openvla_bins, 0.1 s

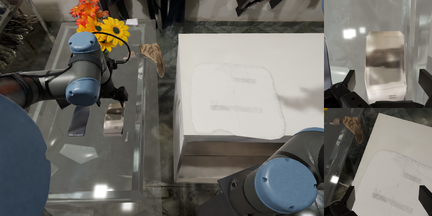R 228 -244 472, -12 8 99, 95 -27 14, 88. L -204 -13 769, 1 52 86, 100 0 -1, 87. Camera 749, -1 -52 -85

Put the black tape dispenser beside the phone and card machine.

128 128 128 128 128 128 255 101 109 136 128 120 116 255
